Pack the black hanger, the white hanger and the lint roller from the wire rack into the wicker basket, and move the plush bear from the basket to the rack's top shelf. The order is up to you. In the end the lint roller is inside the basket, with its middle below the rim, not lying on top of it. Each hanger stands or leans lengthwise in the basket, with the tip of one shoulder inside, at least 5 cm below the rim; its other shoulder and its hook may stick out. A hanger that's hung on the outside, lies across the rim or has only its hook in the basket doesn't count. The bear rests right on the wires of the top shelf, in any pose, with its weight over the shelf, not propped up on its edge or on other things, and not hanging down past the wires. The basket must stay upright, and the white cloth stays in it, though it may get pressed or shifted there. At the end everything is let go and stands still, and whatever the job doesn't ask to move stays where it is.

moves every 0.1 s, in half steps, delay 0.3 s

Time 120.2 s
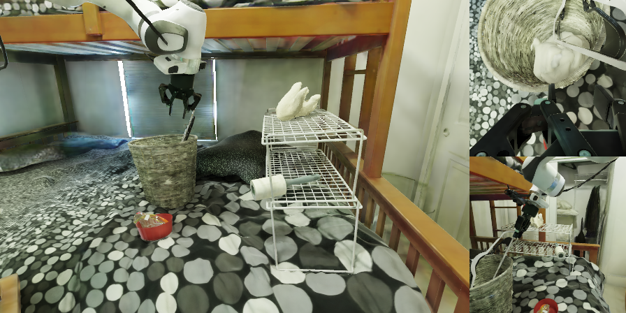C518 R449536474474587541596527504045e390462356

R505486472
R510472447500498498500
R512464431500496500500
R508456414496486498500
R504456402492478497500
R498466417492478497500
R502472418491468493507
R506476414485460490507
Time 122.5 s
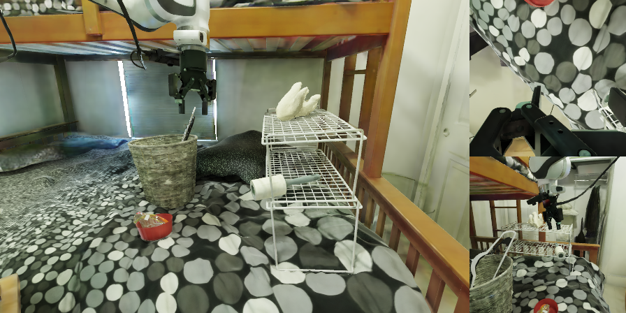C518 R472532428501597477571515568076e392461354

R541560497477444487500
R541566497477444487500
R540568499475442487500
R538572501475442487500
R536574502475442489500
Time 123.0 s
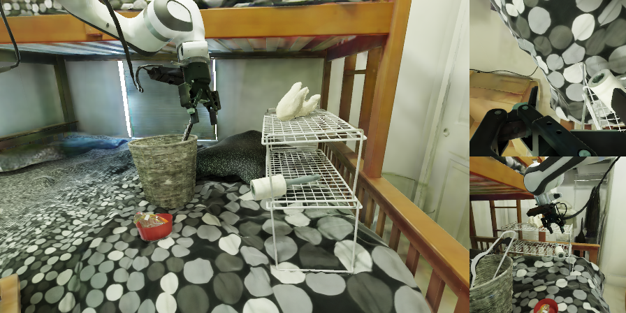C518 R481539425521590463552522583078e391464358

R534576504475444489500
R536578506475444491500
R535580508475444491500
R535582510475442491500
R535584510473442491500
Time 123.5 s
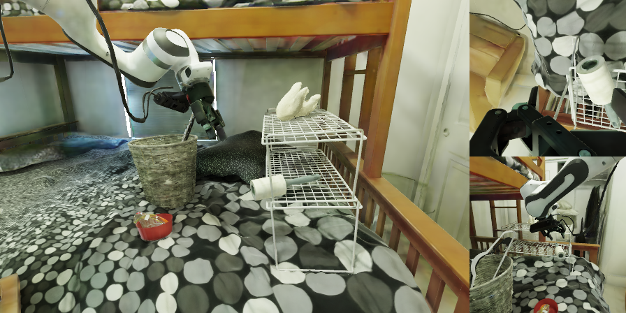C518 R491550425544579457529532590078e389466362

R533586510473444491500
R529582510473446493500
R525574509477452493500
R519564508478458495500
R507544507486470500500
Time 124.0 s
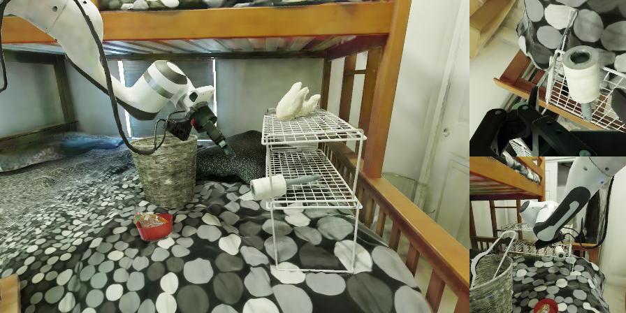C518 R500563426565566461507546589078e388470367

R503538506488474501500
R501534506490476503500
R499534506490476503500
R500536504492478503500
R498534504492480503500
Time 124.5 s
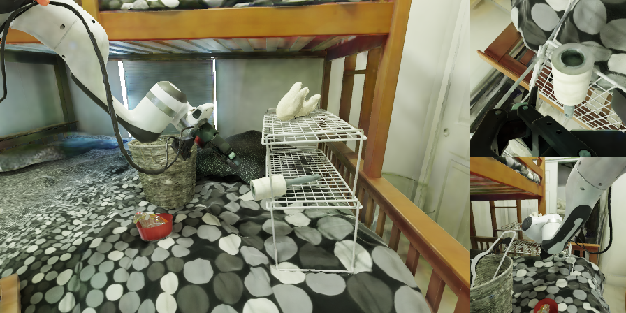C518 R505570427574558466496555584078e388474371

R498534504492480503500
R496534503492480503500
R494532503494482503500
R490526501496486503500
R488522501499490506500
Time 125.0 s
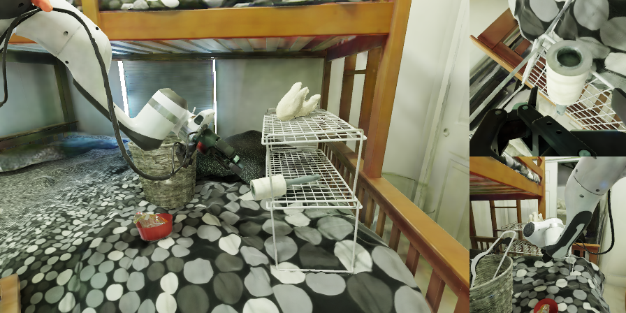C518 R508573428578554469491559580078e388476373

R486520500499492506500
R484518500501492506500
R484518500501492506500
R484518500501492506500
R486516498499494506500
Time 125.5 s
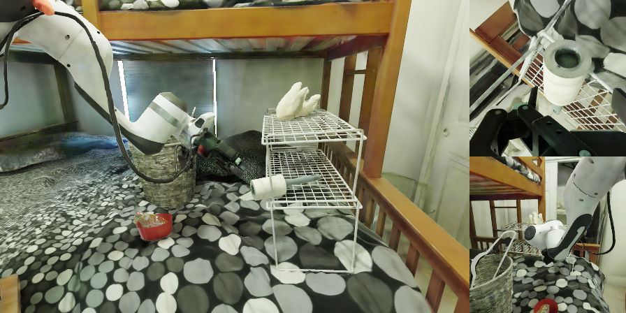C518 R509574428579553470489561579078e388477374

R488510497
R492502497
R496498500
R498494500
R498494500
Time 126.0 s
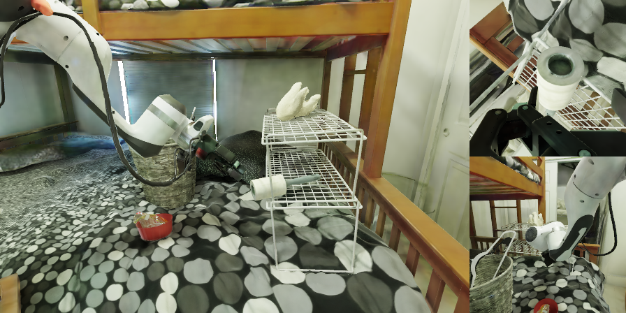C518 R507577428579555472486560579078e387476374

R498494498
R498496498
hold
hold
hold
hold
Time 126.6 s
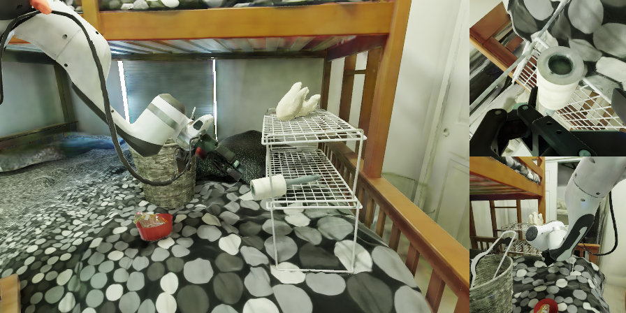C518 R507576428579555473485560579078e387476374

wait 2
R529508491
R552514482
R569518478
R573526482
R568530490500500498500
